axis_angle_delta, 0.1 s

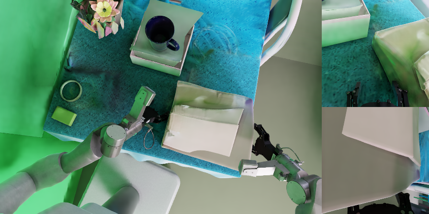R 491 -342 51, 45 55 -71, 74 23 64, 70. L 446 6 41, 67 -30 -69, -23 -95 19, 69. Camera 304 -74 968, 16 8 -98, 41 -91 -1

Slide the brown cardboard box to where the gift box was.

right position: -0.3 1.8 0.2; rotation: 0.83 -0.01 0.55 1.8
left position: -0.5 0.0 0.2; rotation: -0.83 0.49 0.25 2.0; gripper: 7.0
